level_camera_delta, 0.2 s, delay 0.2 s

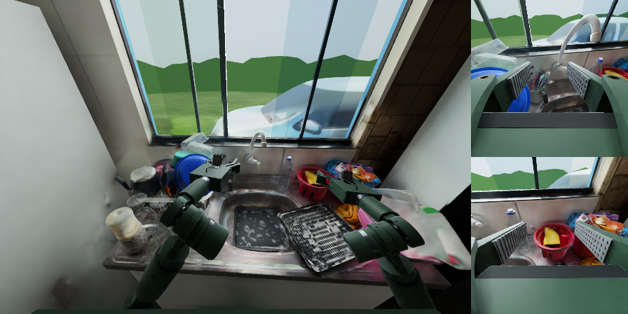R 398 393 496, 16 31 94, 99 0 -17, 81. L -31 328 501, 25 27 93, 97 0 -26, 60. Base. Camera 631, 0 53 85, 100 0 0

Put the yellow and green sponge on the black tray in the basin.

R500500500500500500499 L500500500500500500499 B519506500
